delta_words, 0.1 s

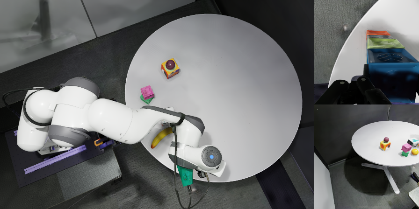R 177 1218 75, -2 100 1, -28 -1 96, 54. Camera 1423, 0 96 27, 100 0 0

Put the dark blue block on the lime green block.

R down 9 tipright 1 close 40
